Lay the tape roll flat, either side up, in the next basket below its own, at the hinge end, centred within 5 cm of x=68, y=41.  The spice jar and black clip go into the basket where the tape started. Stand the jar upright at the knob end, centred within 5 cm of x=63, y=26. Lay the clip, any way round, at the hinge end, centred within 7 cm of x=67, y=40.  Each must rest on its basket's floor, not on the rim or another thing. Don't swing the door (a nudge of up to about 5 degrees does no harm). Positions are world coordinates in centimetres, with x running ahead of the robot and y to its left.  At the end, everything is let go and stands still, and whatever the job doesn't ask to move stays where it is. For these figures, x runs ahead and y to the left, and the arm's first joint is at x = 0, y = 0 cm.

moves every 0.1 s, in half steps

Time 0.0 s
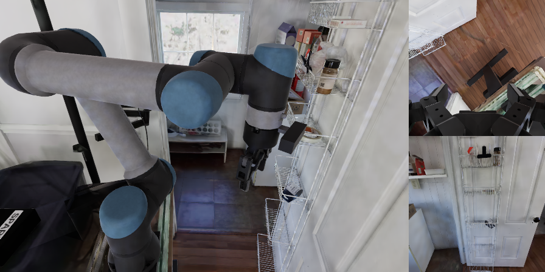C532 R534591350499600499441499419085

R505500507504506499460
R508498517506512497460
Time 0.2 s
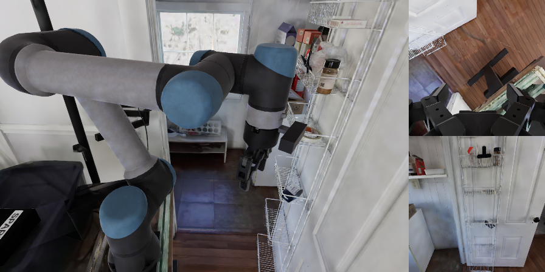C532 R534591350499600500440500420076

R520496540515530494460
R528494557521542491468
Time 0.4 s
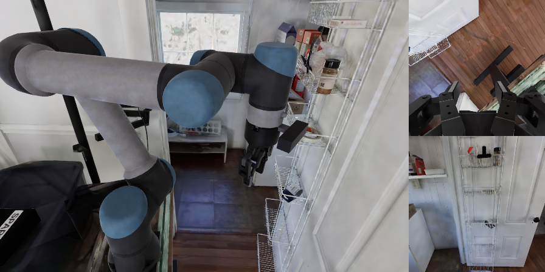C532 R536590354502600505432505426048

R544492587532564485484
R553490604538576483493
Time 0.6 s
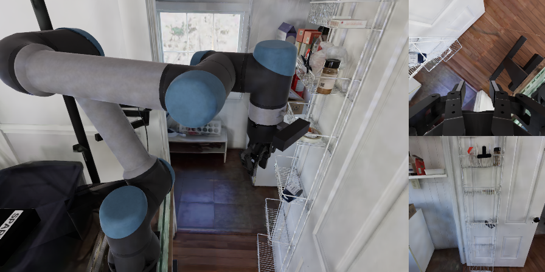C532 R540589362509599514420515442036

R557490617544584480500
R556490615544584482500
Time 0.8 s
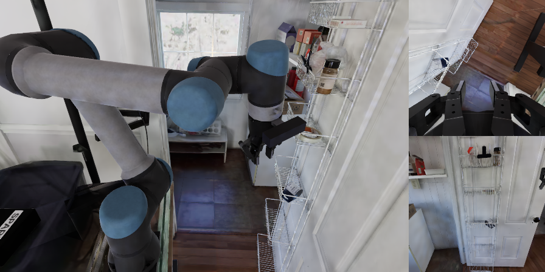C532 R546588372520595523409527468036

R556490615544584482500
R556490615544584482500
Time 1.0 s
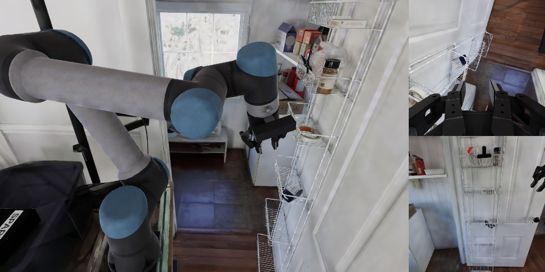C532 R551587382533590529406535497036

R556492615542584482500
R554492614542584482500
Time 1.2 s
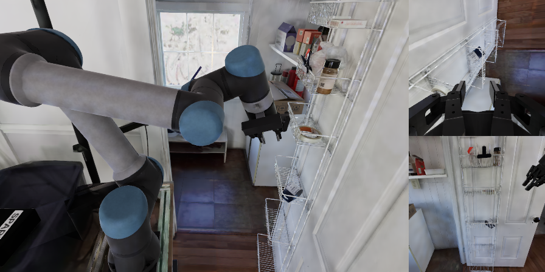C532 R557585393546583530412539527036

R556494611544586484500
R554494612544584482500
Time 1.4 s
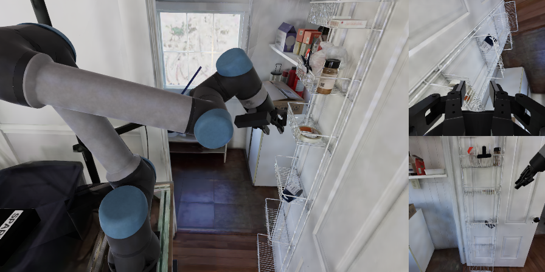C532 R562584403559576527425539554036

R556496611544584482500
R556496609542584482500
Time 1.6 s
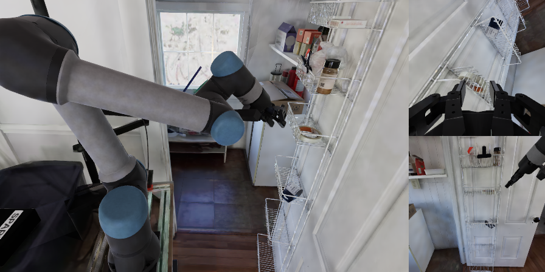C532 R567583413570569520445534576036

R556494609544586482500
R556492609544584482500
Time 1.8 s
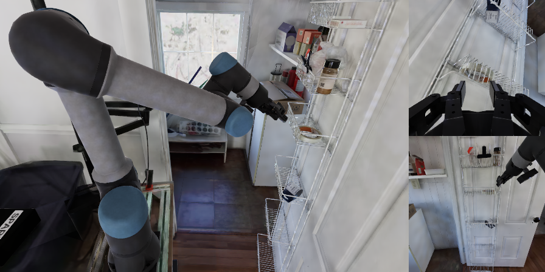C532 R573582422578563509470525592036

R550494598538576485500
R544496587532566485500
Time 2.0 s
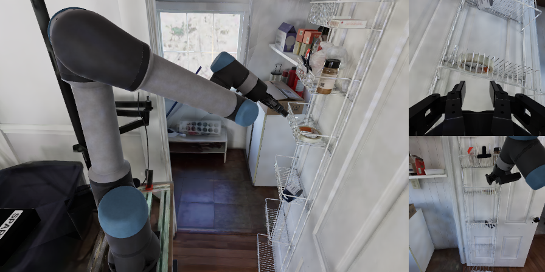C532 R577581431581558497494514599036

R533498566525552488500
R526498557521542491500
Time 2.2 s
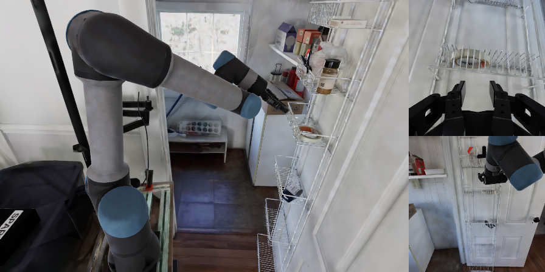C532 R580580437583555488510506599036

R517500536514528496500
R510502525510518497500
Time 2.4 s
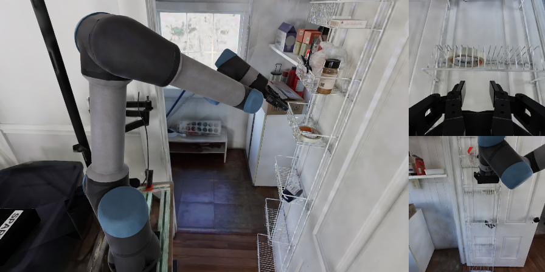C532 R582580440582555484519501598036

R503504510504508497500
R501504504
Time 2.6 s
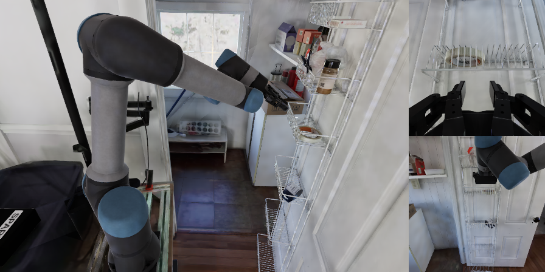C532 R582580441582554483521499598036

R500504502
R498504502
R498504502
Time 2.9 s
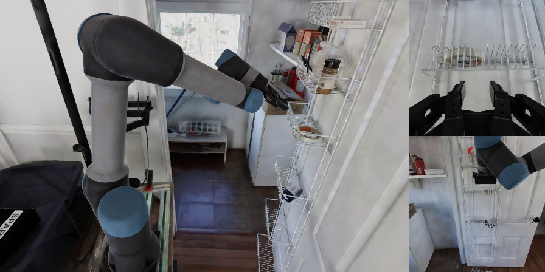C532 R582580441582554483521500598036

hold
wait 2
R518506496501500504500
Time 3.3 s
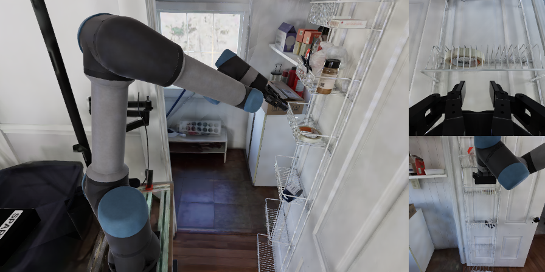C532 R582580441582554483521500598036

R535512493501502506500
R567520489501504510500
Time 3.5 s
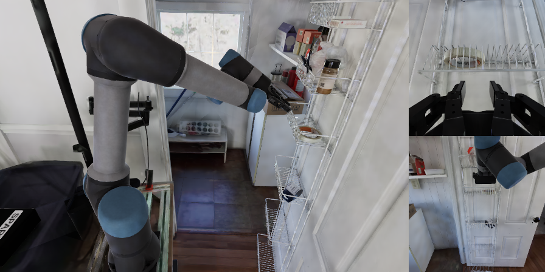C532 R586581441581556482522500598036

R585526486502504514500
R591530483504504516500
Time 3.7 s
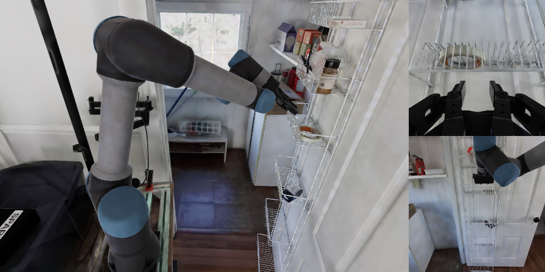C532 R594584440578560482523500597036

R583530484504502516500
R561534489504502516500
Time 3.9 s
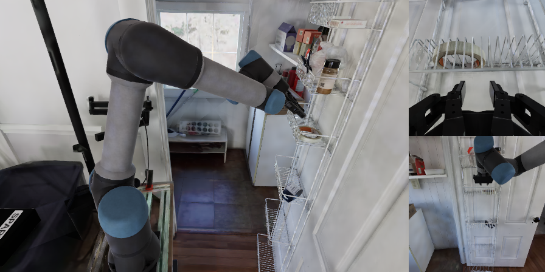C532 R601587438575564482524500597036

R547536491504500518500
R533542493505500520500
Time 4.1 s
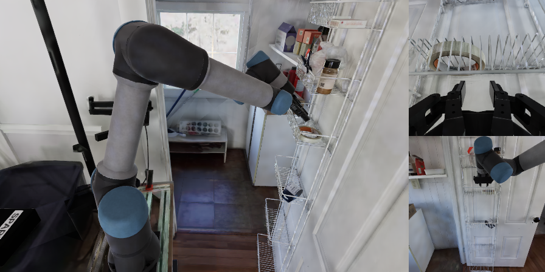C532 R604590438571568483523500597036

R533542491505500520500
R523534495504500516500
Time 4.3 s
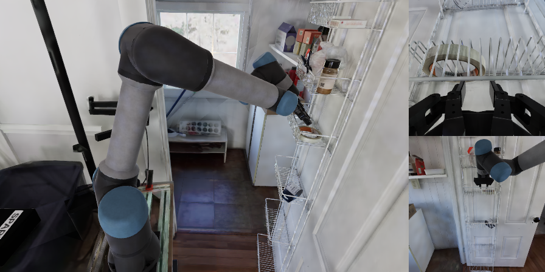C532 R607594437567572484523500597036

R518526496504500512500
R510512497501500506500
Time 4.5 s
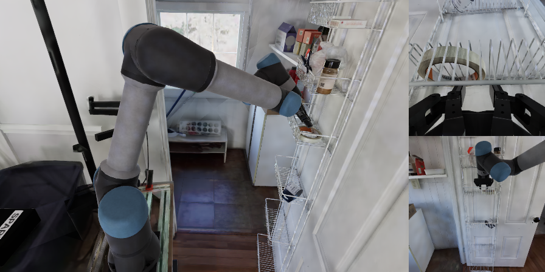C532 R608596437565575484523500597036

R508506497
R504500497
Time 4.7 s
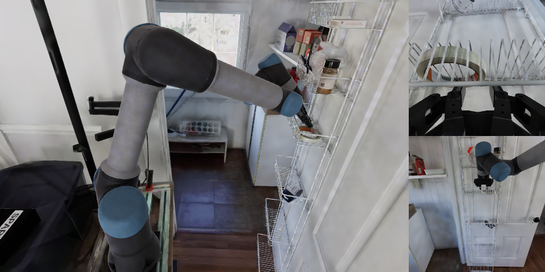C532 R608596437564575484523501597036

hold
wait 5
R504508499503500504500
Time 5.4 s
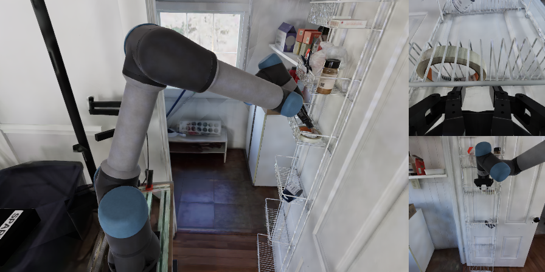C532 R609596437564575484523500597036

R506516499503500506500
R508524499503502510500
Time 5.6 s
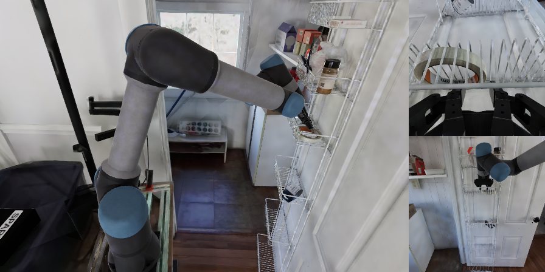C532 R609598437562577485523500597036

R508524499503502510500
R506516499503502506500
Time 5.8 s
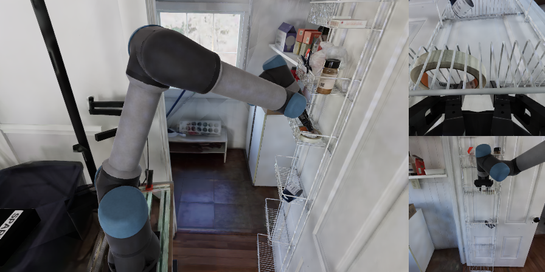C532 R610600437560579485524500597036

R502508500
hold
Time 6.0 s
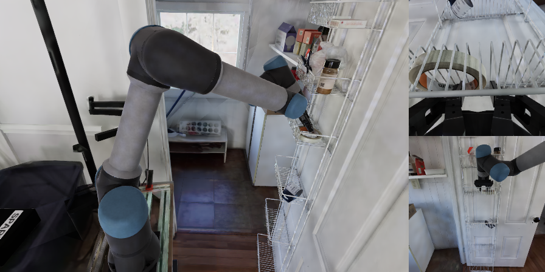C532 R610600437560579486524499597036

hold
hold
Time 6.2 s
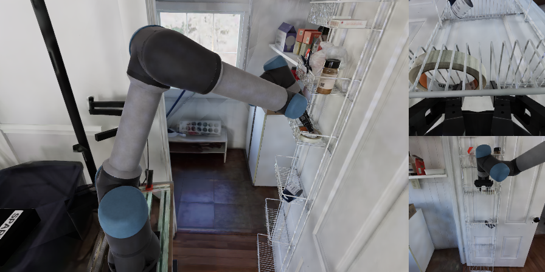C532 R610600437560579486524499597036

R498502500500500500464
R498502500500498500464
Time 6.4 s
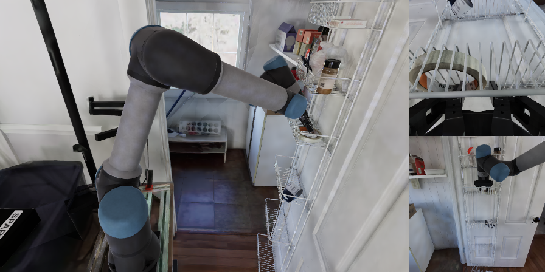C532 R610600437560579486524499597027

R500502500500498500466
R500500500500500500481
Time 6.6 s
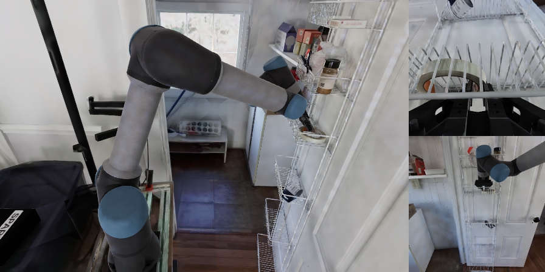C532 R610601437560579486524499597013

R500500500500500500487
R500500500500500500487
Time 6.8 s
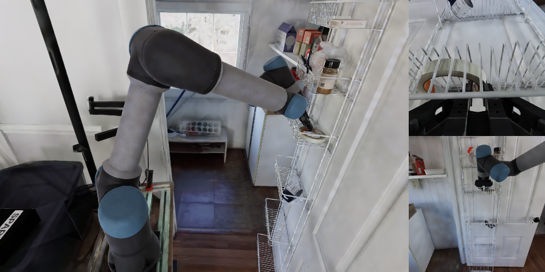C532 R610601437560579486524499597013

R500500500500500500487
hold
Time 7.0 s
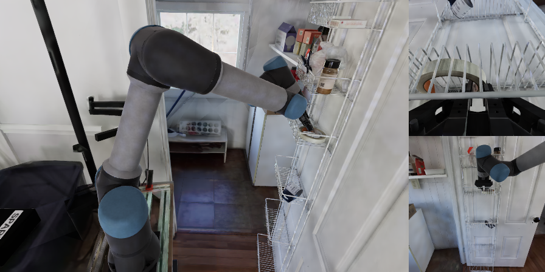C532 R610601437560579486524499597013

hold
R498494500498498498490
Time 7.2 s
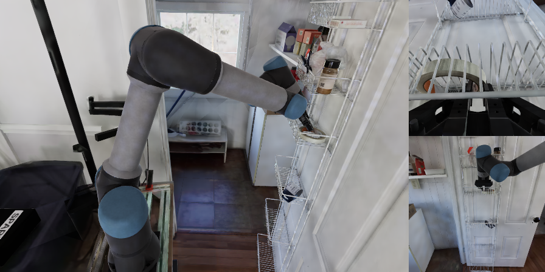C532 R610601437560579486524499597013

R496488501497498496490
R494474501497496490490
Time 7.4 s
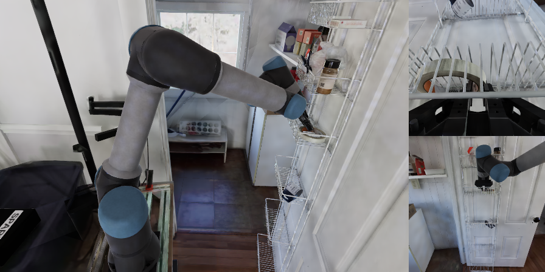C532 R610600437561578485523500597013

R492462501496496486490
R490450501495496478490
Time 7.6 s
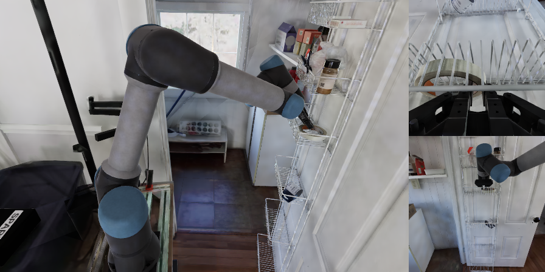C532 R609597437565575485522500598013

R490444501494498475490
R490434501493496467490
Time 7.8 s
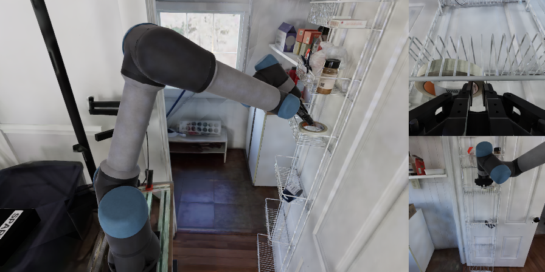C532 R609593437571569484521500598013

R490424501492496461490
R488422502492496461490
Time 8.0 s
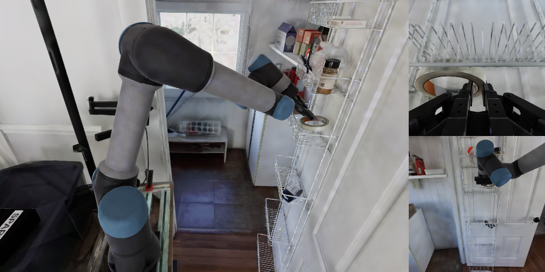C532 R608587437579560484520500598013

R486426502495496464490
R469442508497496480490
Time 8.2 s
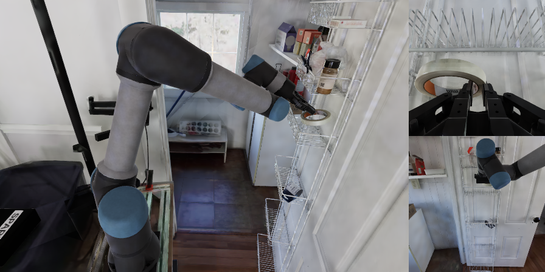C532 R607581437584552484519500598013

R449452513499496492490
R418464523500496502490
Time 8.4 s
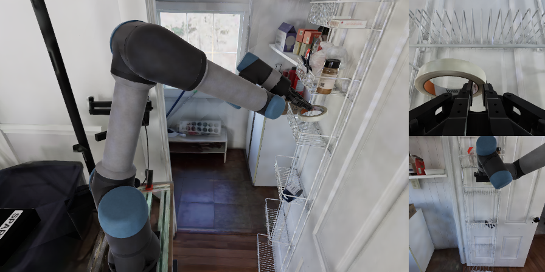C532 R602578439585551484518501598014

R397470530503496504490
R382502537503498508490
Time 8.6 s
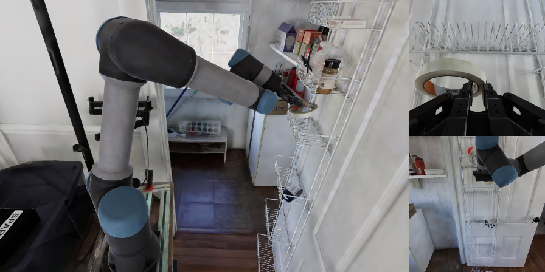C532 R593577442584552486516500599014

R380526539503500510490
R392568539502500512490
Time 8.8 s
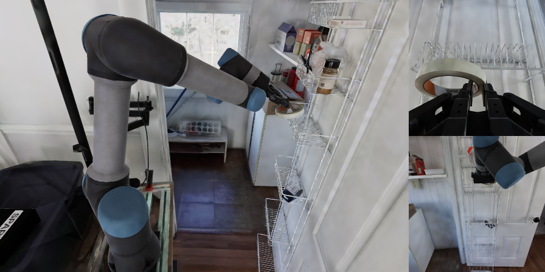C532 R582581445582555486516501599014

R403588542504500514490
R445610542504500514490
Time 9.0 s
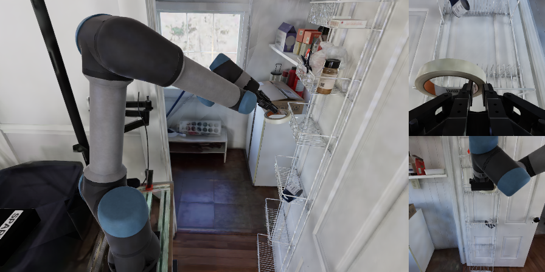C532 R574590449579559487516500599014

R479616541504500512490
R514632540501500510490
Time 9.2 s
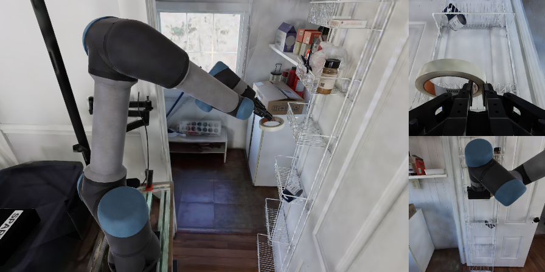C532 R573600453577562487516500599014

R522640543501500510490
R530636538501500510490
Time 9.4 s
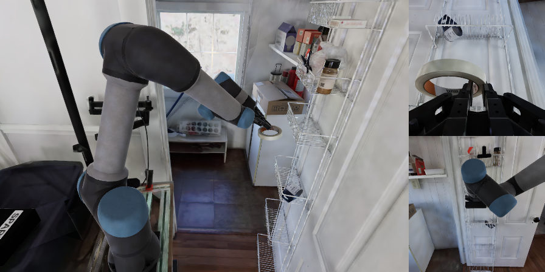C532 R575613456575565487516501599014

R535624533503500508490
R549612521503500506490
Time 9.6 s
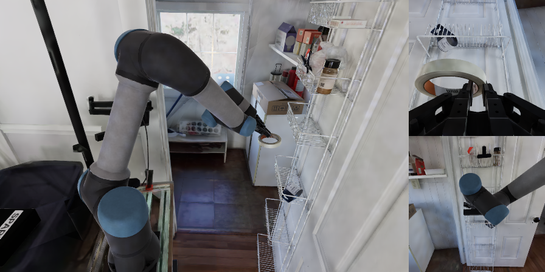C532 R578625459573567488516500599014

R565610517503500506490
R576600512
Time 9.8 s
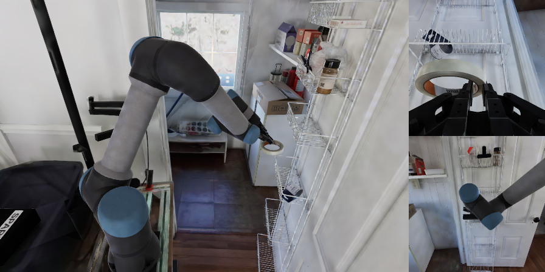C532 R584635460572568488516500599014

R576594510501500504490
R561568506
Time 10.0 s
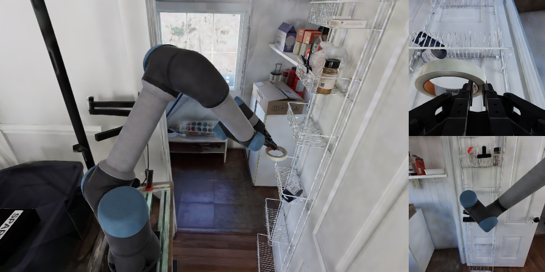C532 R591643461571569488516500599014

R547548504500502502490
R524520501
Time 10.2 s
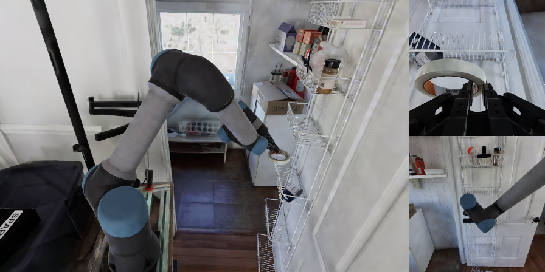C532 R594647461571570488517501599014

R512508500
hold
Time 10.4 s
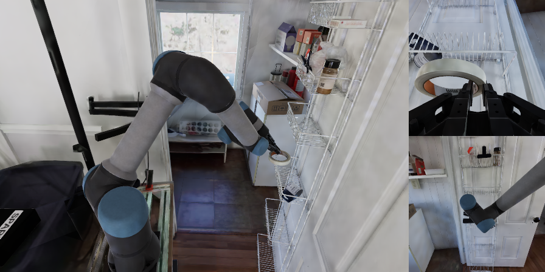C532 R595647461571570487517501599014

R504498501
R504498501
hold
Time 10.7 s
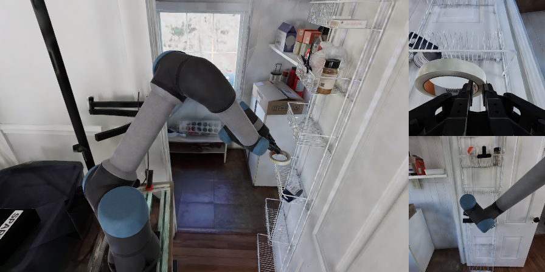C532 R595647461571569488517500599014

hold
hold
R514506500503498504490
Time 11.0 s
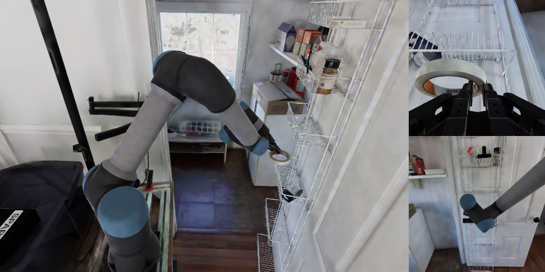C532 R595647461571570488517500599014

R526514500505498507490
R550528499506496513490
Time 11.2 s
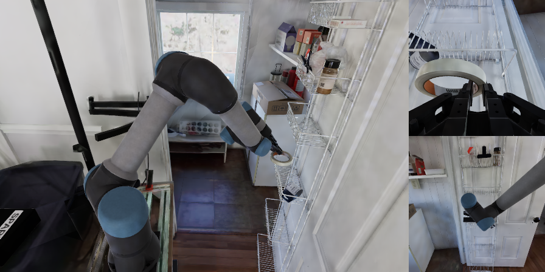C532 R598649461569572490516499599014

R564540499508496517490
R573548500509496519490
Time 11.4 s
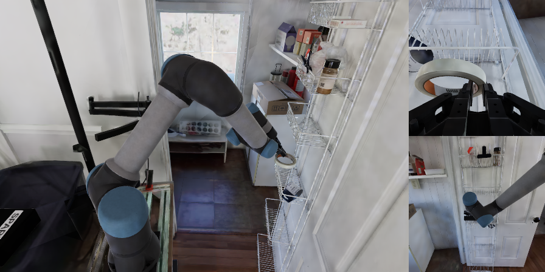C532 R604653461565576492515497599014

R569552501509496519490
R545548502506496513490
